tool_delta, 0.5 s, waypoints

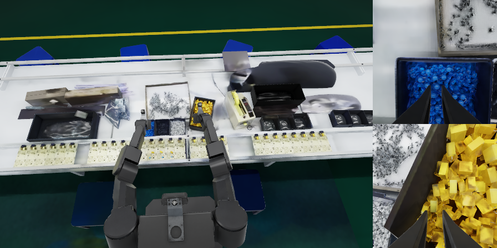R 68 1238 645, -29 82 50, 96 21 21, 20. L -298 1269 593, -6 93 37, 100 4 6, 15. Camera 1329, 0 90 43, 100 0 0

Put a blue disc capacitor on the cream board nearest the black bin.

R508499497500501500499 L500500500499500500499
